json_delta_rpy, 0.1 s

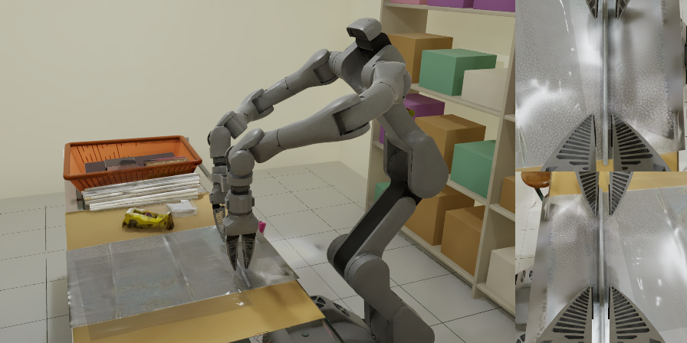R 498 49 32, 3 41 -91, 100 -6 0, 27. L 513 230 31, 0 0 -100, -100 4 0, 27. Base. Camera 900 1572 841, -29 -89 -34, -95 31 0

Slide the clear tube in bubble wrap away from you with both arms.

{"right": {"position": {"x": -0.4, "y": 0.1, "z": -1.3}, "grip": 0.24}, "left": {"position": {"x": 0.0, "y": 0.1, "z": -0.9}}}
